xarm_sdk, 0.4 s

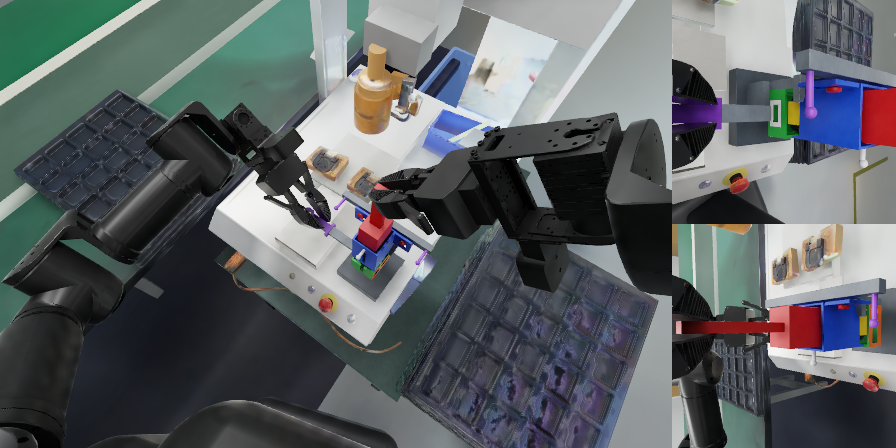R 400 -7 323, 26 63 -73, -92 38 0, 10. L 448 102 96, -30 -71 -64, -92 39 0, 15. Camera 160 -9 711, 42 12 -90, 26 -96 0
right.set_servo_cartesian([400.2, -7.1, 323.4, -180.0, 43.1, -112.4])
right.set_gripper_position(92)
left.set_servo_cartesian([447.8, 102.2, 96.3, -179.9, -49.9, -112.8])
left.set_gripper_position(139)

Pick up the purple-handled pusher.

right.set_servo_cartesian([399.8, -7.4, 305.9, -180.0, 43.1, -112.4])
right.set_gripper_position(0)
left.set_servo_cartesian([448.0, 101.9, 96.2, -180.0, -49.9, -112.8])
left.set_gripper_position(0)
